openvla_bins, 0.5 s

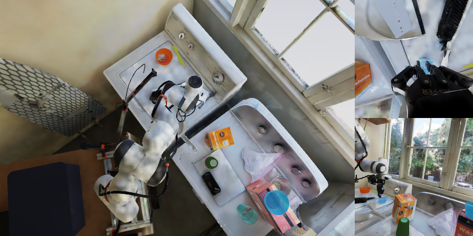R 77 -124 1304, -2 14 99, -34 -93 13, 23. Camera 1345, 1 -20 -98

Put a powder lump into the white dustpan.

124 152 171 128 123 129 69
